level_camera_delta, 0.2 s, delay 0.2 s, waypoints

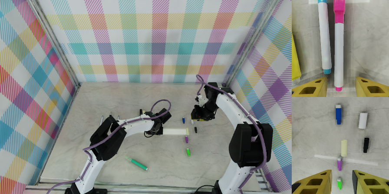R 265 737 442, -26 96 9, 96 26 -2, 23. L 31 854 434, 0 94 33, 100 2 -6, 32. Camera 868, -1 77 63, 100 2 0

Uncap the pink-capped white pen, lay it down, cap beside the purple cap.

R497502499499500500521 L500500500500500500468
